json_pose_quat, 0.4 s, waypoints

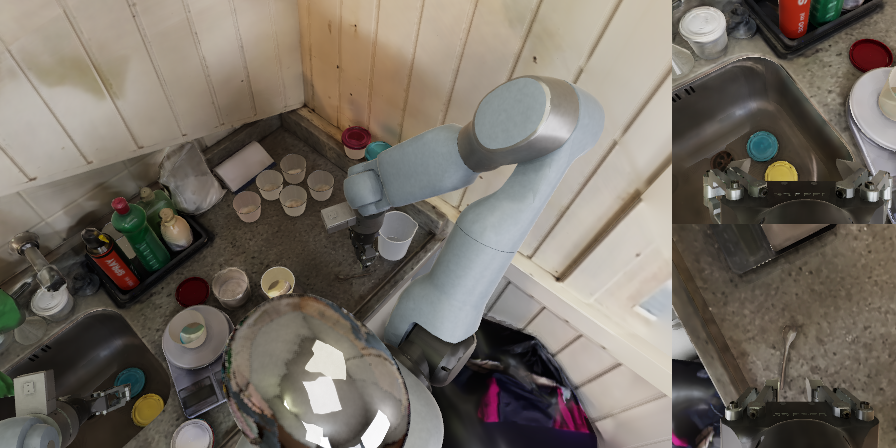R 257 -358 255, 0 -1 -100, 90 -44 0, 29. L 413 219 293, 40 -27 -87, -56 -83 0, 94. Camera -56 53 1200, 38 -40 -83, -72 -70 0
{"right": {"position": [0.257, -0.358, 0.255], "rotation": [0.002, 0.849, 0.529, -0.002], "gripper": 0.029}, "left": {"position": [0.413, 0.219, 0.293], "rotation": [0.074, 0.925, -0.283, 0.241], "gripper": 0.094}}

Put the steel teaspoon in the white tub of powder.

{"right": {"position": [0.252, -0.353, 0.235], "rotation": [0.002, 0.846, 0.532, -0.002], "gripper": 0.024}, "left": {"gripper": 0.095}}
